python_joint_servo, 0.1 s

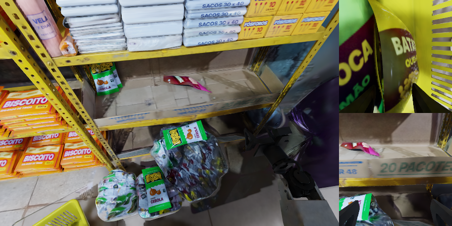R joints 25 -12 -8 124 -13 -19 10, 494 -273 637, 97 17 -17, 18 -98 0, 84. L joints -4 34 -50 -12 92 9 49, 115 545 59, 45 -32 -84, 47 -72 52, 43. Torso joints -592. Base. Camera 164 59 1182, 60 0 -80, 0 -100 0
right.servo_j([0.435, -0.217, -0.136, 2.162, -0.224, -0.340, 0.175])
right.gripper.move(0.084)
left.servo_j([-0.076, 0.601, -0.873, -0.203, 1.611, 0.157, 0.859])
left.gripper.move(0.043)
torso.move(-0.592)
base.move(0.000, 0.000, 0.000)

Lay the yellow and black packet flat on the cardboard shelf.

right.servo_j([0.435, -0.217, -0.137, 2.164, -0.224, -0.343, 0.175])
left.servo_j([-0.069, 0.592, -0.875, -0.190, 1.609, 0.157, 0.864])
left.gripper.move(0.036)
